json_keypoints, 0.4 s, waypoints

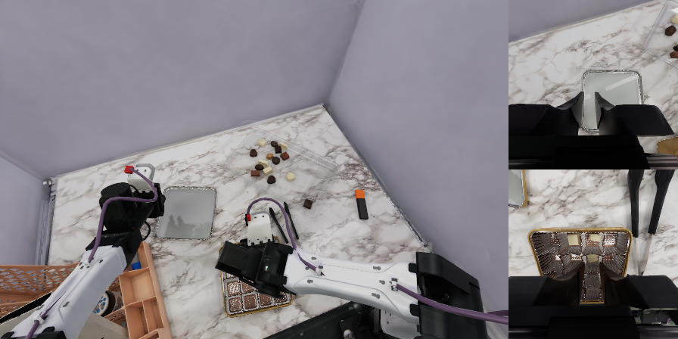R 238 -62 65, 46 -8 -88, -16 -99 0, 31. L 516 169 97, 80 -29 -53, -35 -94 0, 26. Camera 125 -10 756, 50 -17 -85, -34 -94 -1
{"right": {"points": [182.5, -53.1, 171.5, 242.1, -37.2, 65.5, 233.8, -87.1, 65.5]}, "left": {"points": [420.6, 204.3, 160.0, 508.2, 147.6, 96.4, 524.2, 190.7, 96.6]}}

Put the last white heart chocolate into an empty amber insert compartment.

{"right": {"points": [210.8, -76.0, 226.4, 270.0, -50.3, 119.4, 258.5, -119.4, 119.3]}, "left": {"points": [420.6, 204.1, 160.2, 508.2, 147.3, 96.7, 524.3, 190.7, 96.9]}}
